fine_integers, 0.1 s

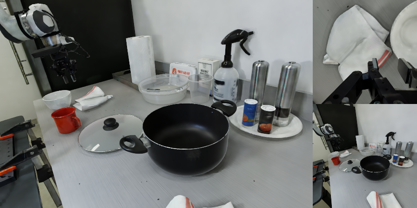R 427 317 136, 8 -12 -99, -76 63 -14, 37. Camera 257 -673 390, 51 74 -43, 79 -60 -10
42664,31664,13554,-13214,28182,-2275,3713

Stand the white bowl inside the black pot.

35943,35564,14360,-9601,29130,-3010,3606
